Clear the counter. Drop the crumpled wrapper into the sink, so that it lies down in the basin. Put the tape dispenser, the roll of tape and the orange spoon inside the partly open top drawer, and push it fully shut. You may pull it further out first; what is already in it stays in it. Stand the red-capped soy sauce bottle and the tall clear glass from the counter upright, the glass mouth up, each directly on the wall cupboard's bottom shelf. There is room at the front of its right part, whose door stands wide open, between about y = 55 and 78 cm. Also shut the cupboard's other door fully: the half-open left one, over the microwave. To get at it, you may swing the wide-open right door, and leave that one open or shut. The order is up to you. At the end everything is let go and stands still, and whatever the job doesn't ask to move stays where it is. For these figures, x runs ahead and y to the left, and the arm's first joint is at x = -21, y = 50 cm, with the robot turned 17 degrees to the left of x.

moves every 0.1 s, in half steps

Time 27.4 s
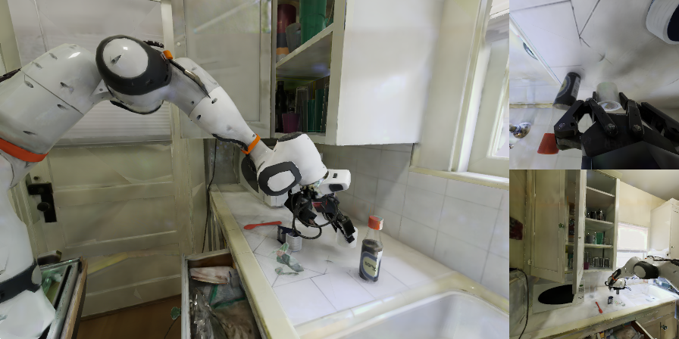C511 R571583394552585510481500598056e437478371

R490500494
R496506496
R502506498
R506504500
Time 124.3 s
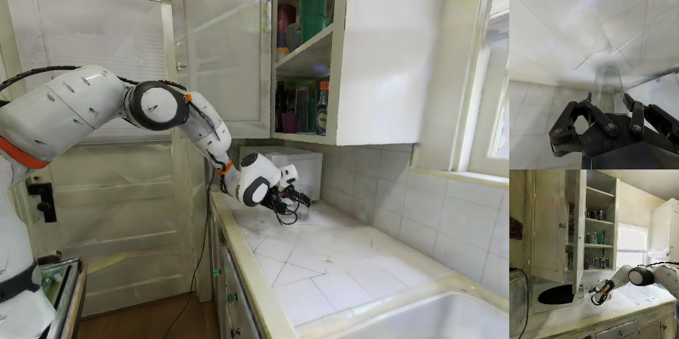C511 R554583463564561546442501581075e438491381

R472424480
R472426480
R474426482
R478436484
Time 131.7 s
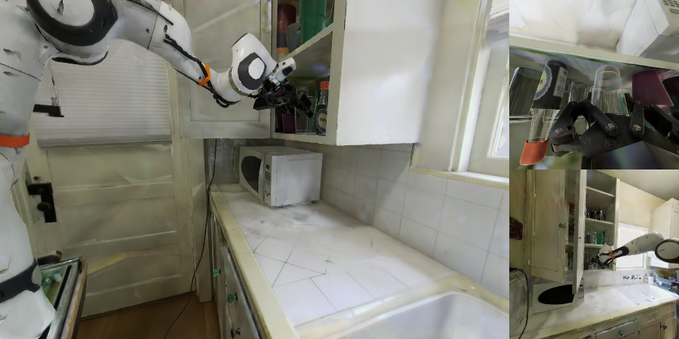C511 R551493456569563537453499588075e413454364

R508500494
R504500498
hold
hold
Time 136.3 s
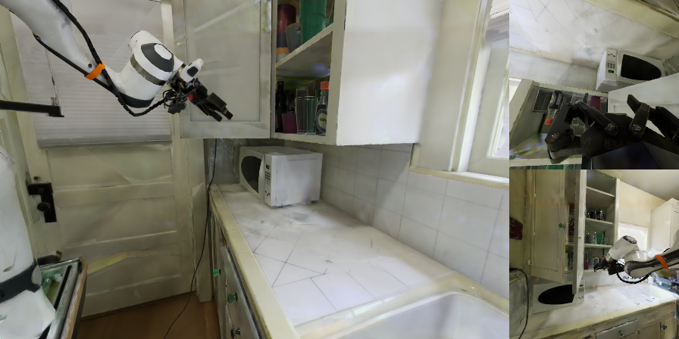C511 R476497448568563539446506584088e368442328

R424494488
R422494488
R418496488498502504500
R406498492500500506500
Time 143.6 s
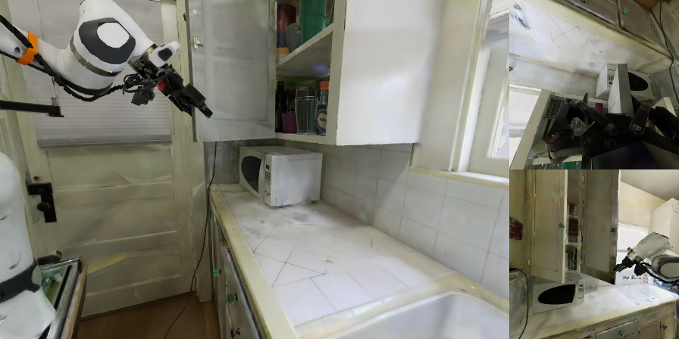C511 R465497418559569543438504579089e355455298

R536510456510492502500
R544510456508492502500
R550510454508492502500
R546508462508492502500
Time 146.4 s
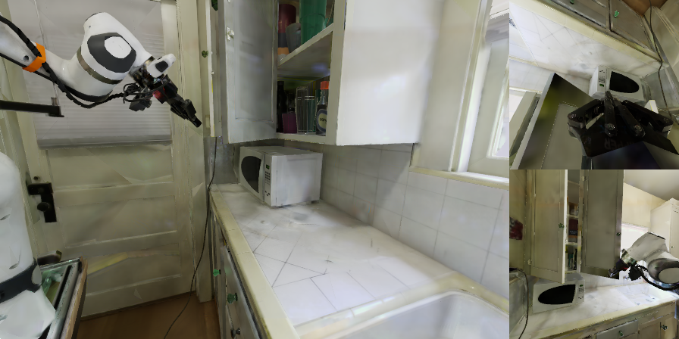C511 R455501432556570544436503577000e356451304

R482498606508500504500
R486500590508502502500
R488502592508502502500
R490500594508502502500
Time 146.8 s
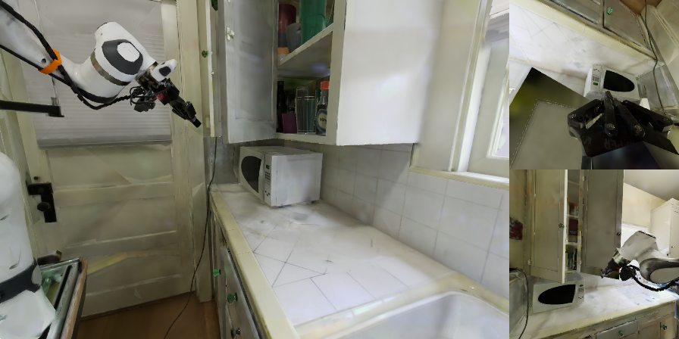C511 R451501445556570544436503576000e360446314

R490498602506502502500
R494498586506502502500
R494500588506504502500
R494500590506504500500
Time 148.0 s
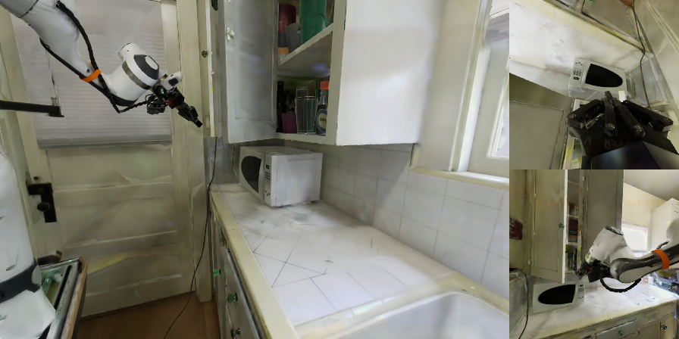C511 R443500481555570545436502577000e372441341

R490500598502508502500
R492500582504508502500
R492502588504508502500
R494502592504510502500
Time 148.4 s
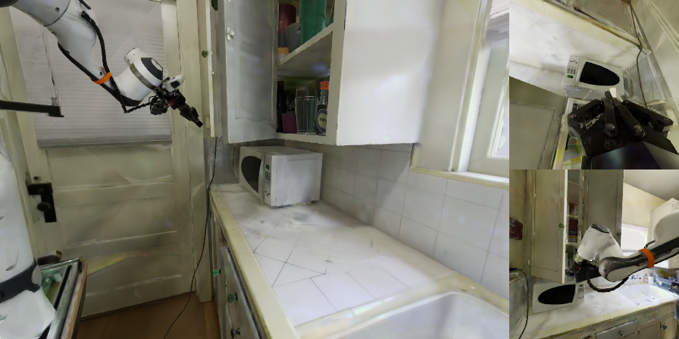C511 R441500491556570544437502578000e377442348

R490502600502510502500
R490502586502508504500
R492504592504508504500
R496504598504508502500
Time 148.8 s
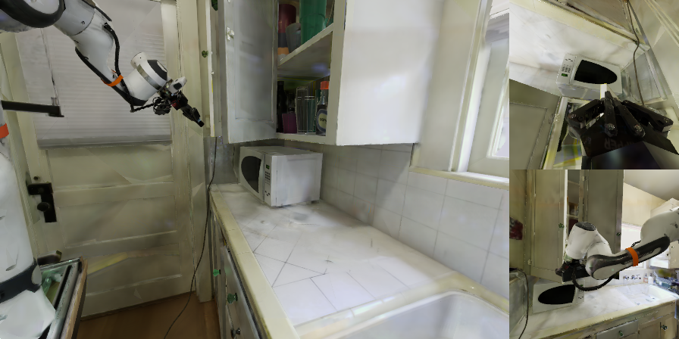C511 R440500504557571541440502580000e384445359

R494504608504510502500
R492508588502508502500
R520510578504506500500
R548508568506504496500
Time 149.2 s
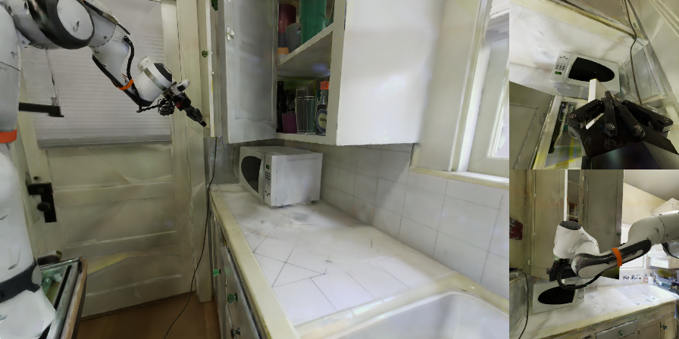C511 R441500514558571540442501582000e390449369

R562506560508504496500
R574508550508502494500
R580508544508500494500
R574508538508498492500
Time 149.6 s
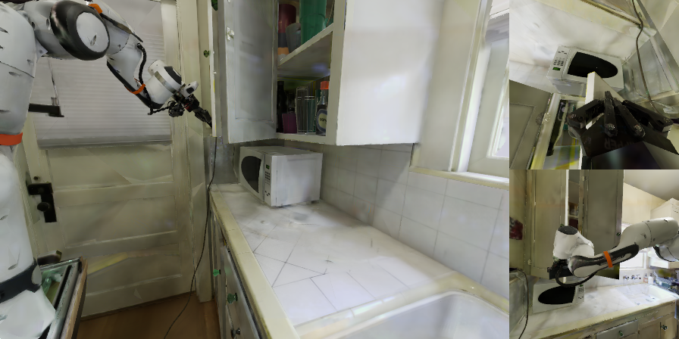C511 R449500518560569540444501583000e394452374

R500500500500500500500
R500500500
R478504500
R478502498
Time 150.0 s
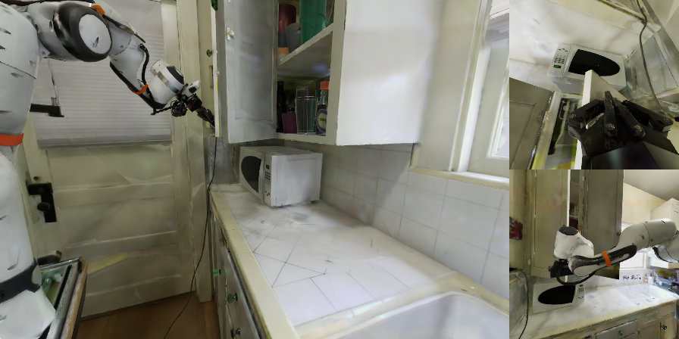C511 R452500519561568540445501583000e395452374

R480504498
R482504496
R482504496
R490506494500500500500
R500504490
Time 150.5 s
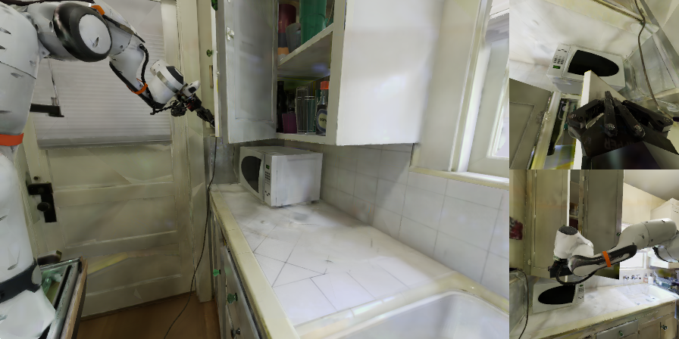C511 R451500519560569540444501583000e395452374

R514504486
R526504482502504498500
R538506480502504496500
R546506480504504496500
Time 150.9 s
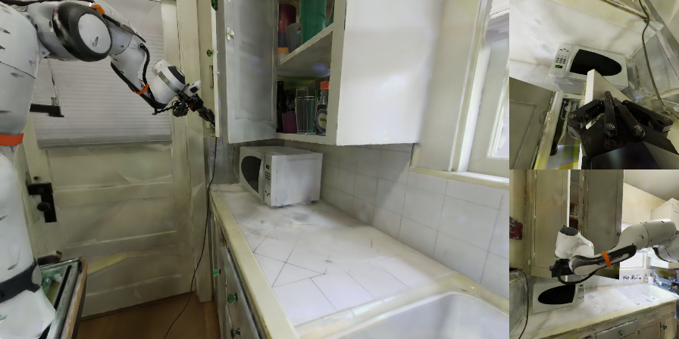C511 R455500517562569539446501584000e395452374

R554506482504502494500
R562506484506502494500
R572506492506500492500
R580508498508498490500
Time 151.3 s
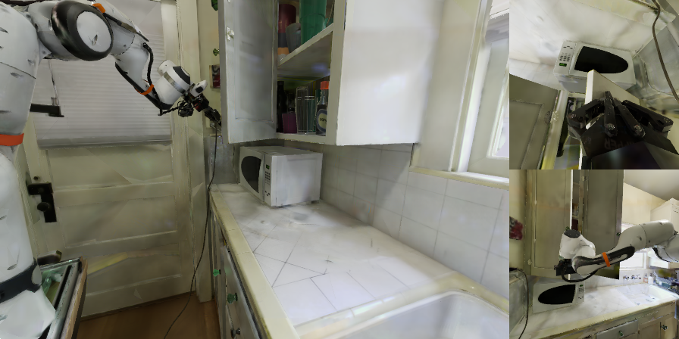C511 R462500515563568538448501586000e396452374

R588510508508496488500
R592512518508494488500
R596512528508492488500
R600510540508490488500
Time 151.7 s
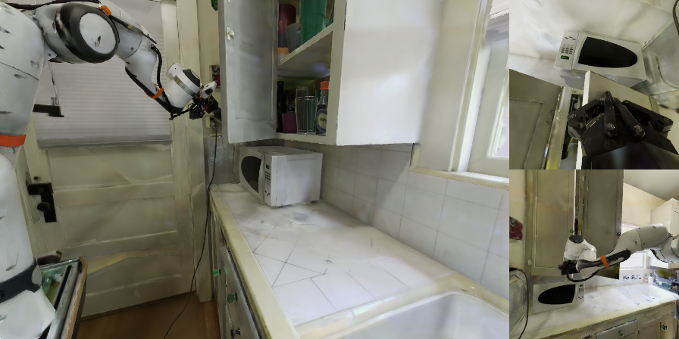C511 R476500515566564539448501586000e400454375

R576508538506492490500
R578508544508492490500
R580506548508490488500
R564506544508490490500
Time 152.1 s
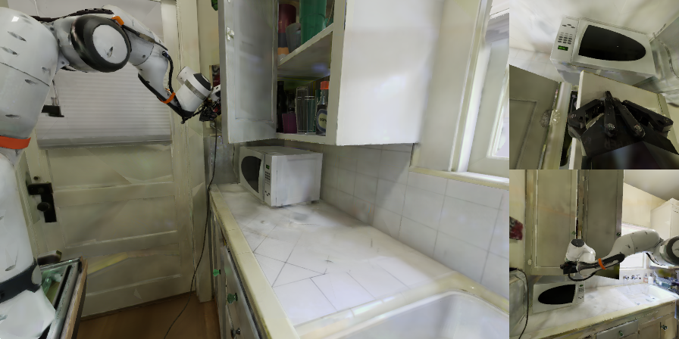C511 R486501518567561542447500585000e405458379

R574506546508490488500
R582506548508490488500
R568506544506490488500
R570506544506490488500
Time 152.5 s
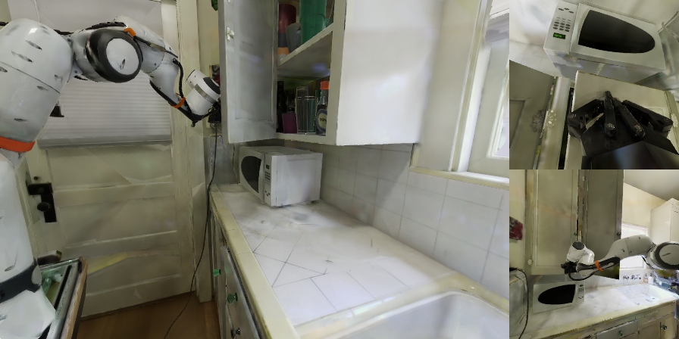C511 R496501521568558544445501584000e410463382

R566506544508490490500
R560506542508492490500
R548506538506492490500
R542506536506492490500
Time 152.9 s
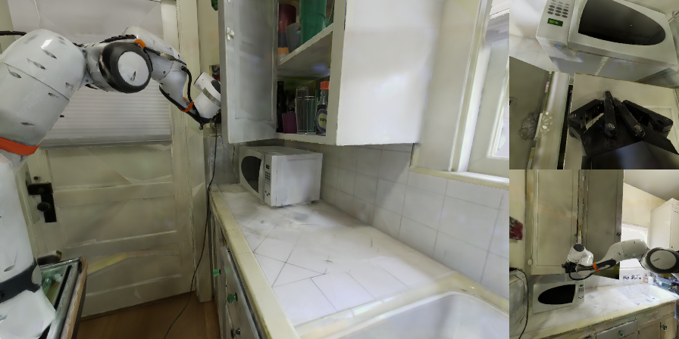C511 R503501523569556546445500583000e413467385

R534506534504492492500
R530506530504492492500
R528506528504492492500
R524506526504492492500
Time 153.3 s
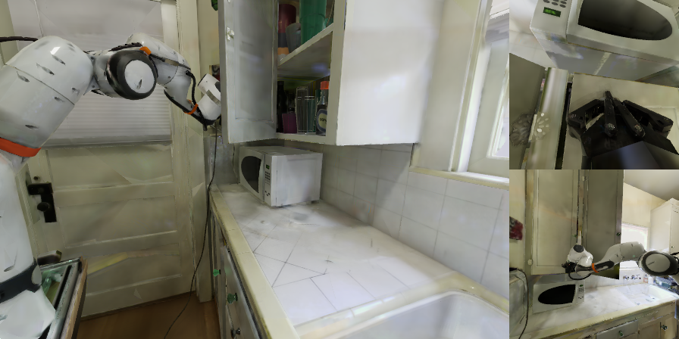C511 R507501525570554547444501583000e415471387

R522508526504492492500
R522508526504494494500
R522508524504494494500
R518508522504494494500
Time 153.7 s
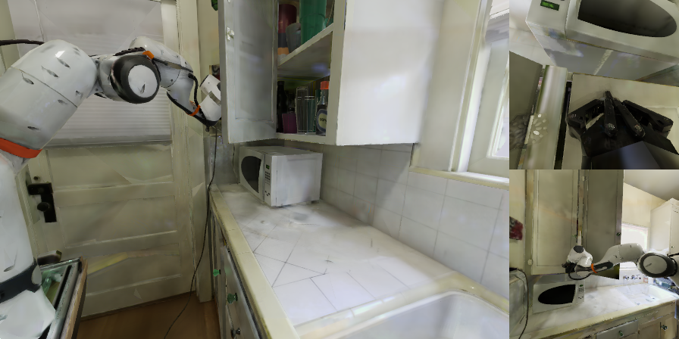C511 R510501526570553547443501582000e417473388

R514508522504494494500
R512508520504494494500
R512508520504494494500
R512508520504494494500
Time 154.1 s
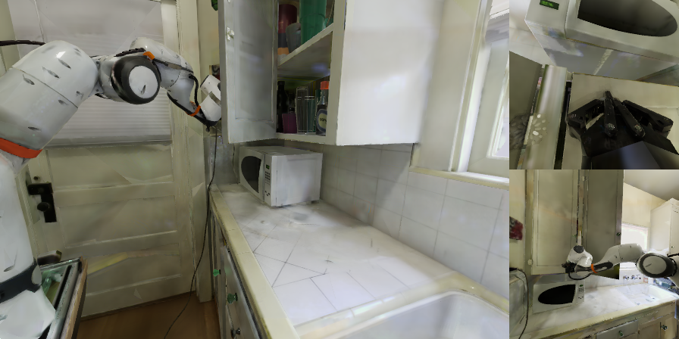C511 R510501526570553548443501582000e417473389

R512508520504494494500
R512508516504494494500
R512506512502496494500
R512504508
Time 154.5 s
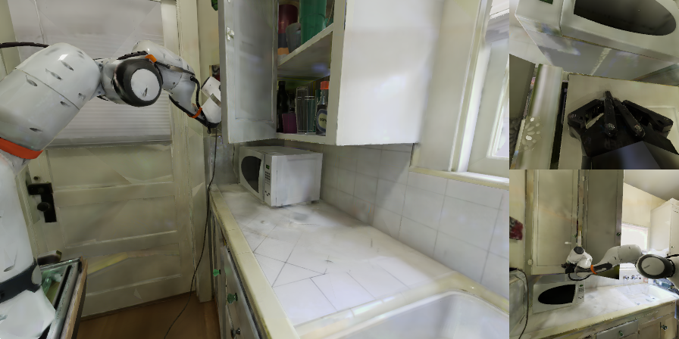C511 R510502528569552550441500581000e418475389

R510504504
R506502502
R504502502
hold
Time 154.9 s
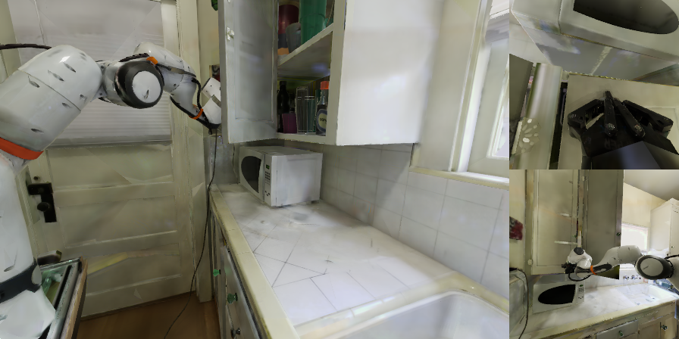C511 R511502529570551551441500581000e418476390

hold
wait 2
R478498482500500500540
R452496466500500500540
R440496456500502500540
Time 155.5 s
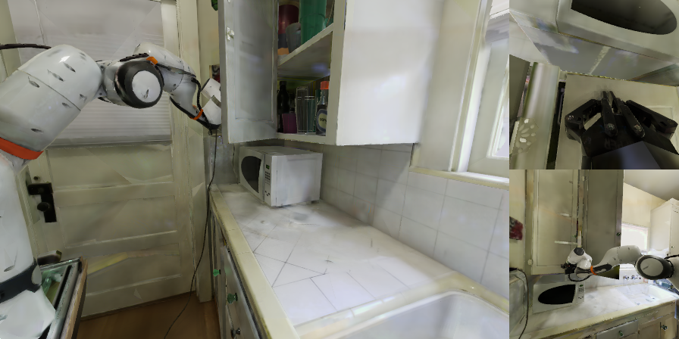C511 R510502529570549552440501580016e417474389

R420492434498504502540
R406490424498504504540
R402490420498504504540
R418496426498506506540
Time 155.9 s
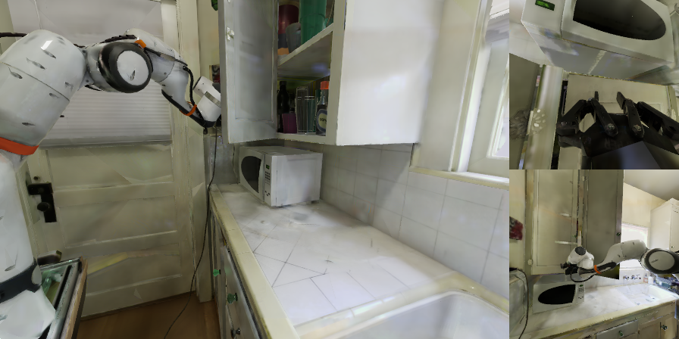C511 R503499526570548553439501579048e413468385

R426502428498506506540
R434504432498506506532
R438506438498504506523
R440504442498504504513
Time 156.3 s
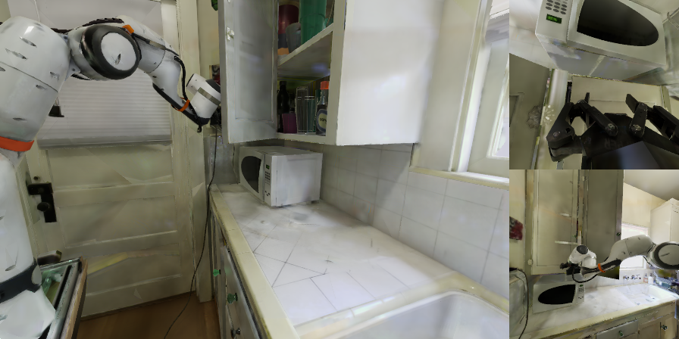C511 R497498521570549552440501580086e409461380

R444504446498504504505
R448504450500504504500
R450504452500504504500
R452504452500504504500
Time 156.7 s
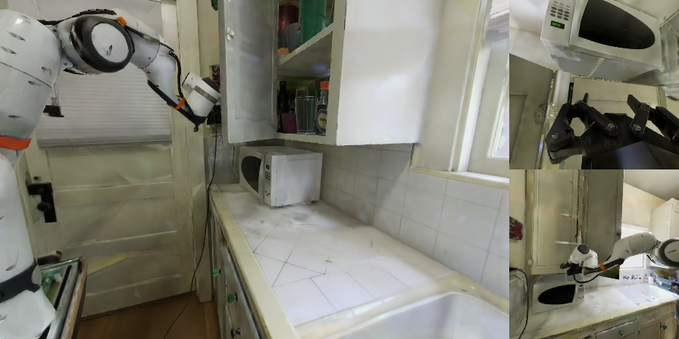C511 R493498519570549552440502580089e406458378

R452502454
R456502456
R460504460
R466504464
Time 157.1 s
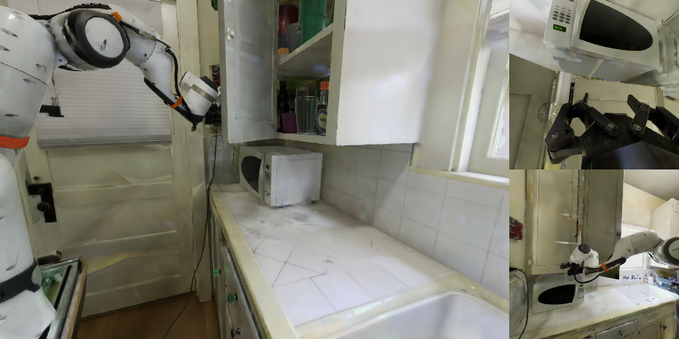C511 R492498517570550552440502580089e405457377

R468506466
R470506468
R470506468
R472506470
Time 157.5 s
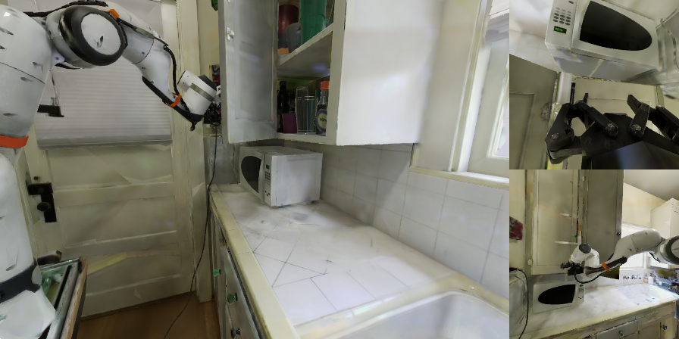C511 R490496516570549552441500580089e404456375

R476510474
R484518480
R490522486
R498522494
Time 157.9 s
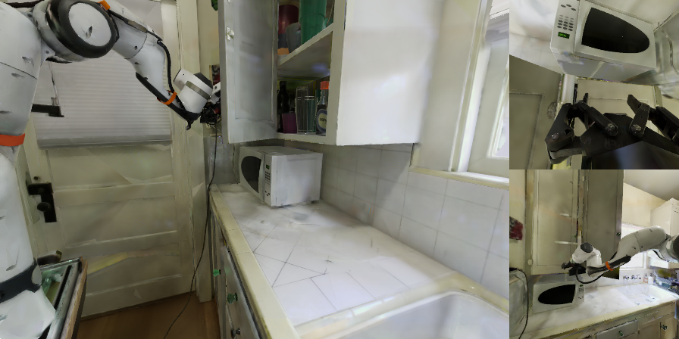C511 R487497513570550551441500581089e402453373

R502514502
R502504506
R502498508
R502498508
R504498508
R504498508
R504498508
R504496508
R504496508
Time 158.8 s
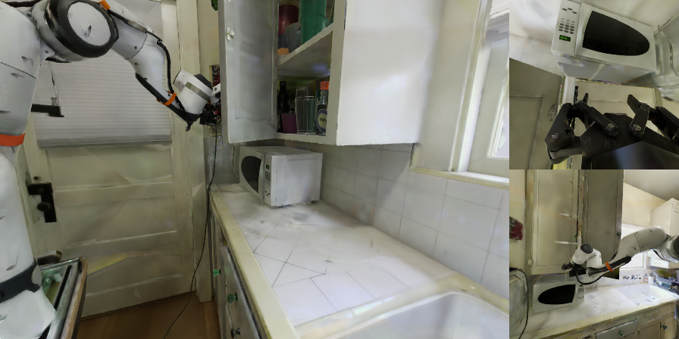C511 R487498512570551550441501581089e401453372

R504498508
R502500506
R502504506
R502502504
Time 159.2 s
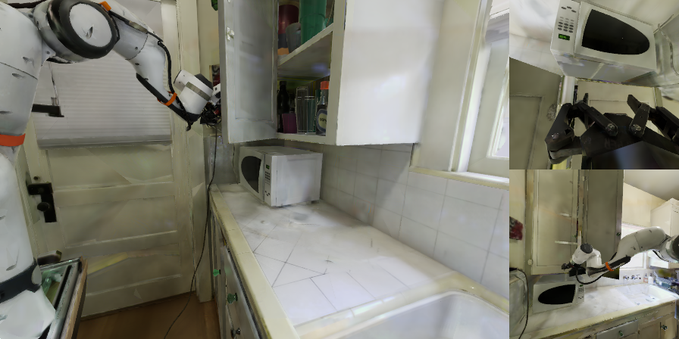C511 R488498513570550551441500581089e402453373

hold
hold
hold
hold
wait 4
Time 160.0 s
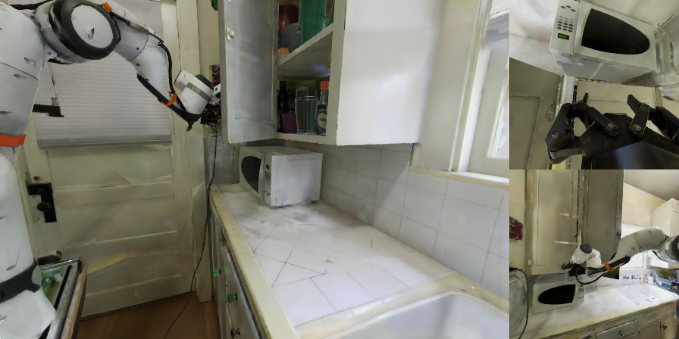C511 R488498513570550551441501581089e402454373

hold
hold
hold
hold
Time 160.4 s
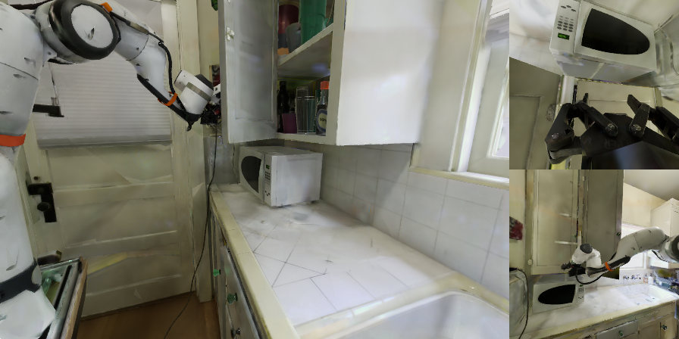C511 R488498513570550551441501581089e402454373

hold
hold
hold
hold
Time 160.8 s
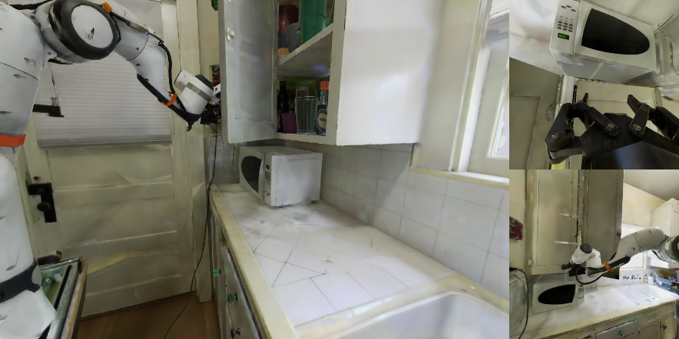C511 R488498513570550551441501581089e402454373

done
